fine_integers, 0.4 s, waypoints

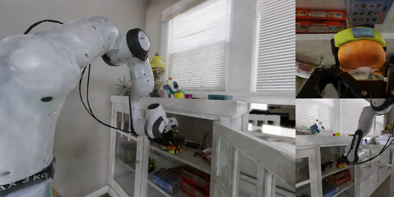R 707 -60 73, 62 -12 -77, 20 98 1, 72. Camera -65 -345 373, 84 55 0, 54 -84 6
70677,-6009,7328,2506,24457,-720,7154

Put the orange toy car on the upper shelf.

80676,-11756,5672,2284,23704,-904,3085
